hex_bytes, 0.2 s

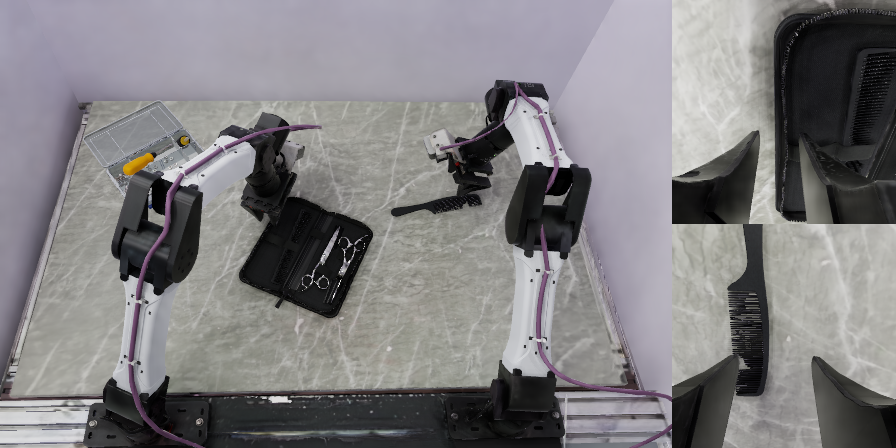R 287 896 647, -51 86 -5, -24 -9 97, 54. L -107 928 569, 13 97 20, 93 -5 -37, 30. Camera 960, 3 86 51, 100 -4 0

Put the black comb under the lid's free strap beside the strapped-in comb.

8048017FD7F77FF7FB6108067FF800800800800A86
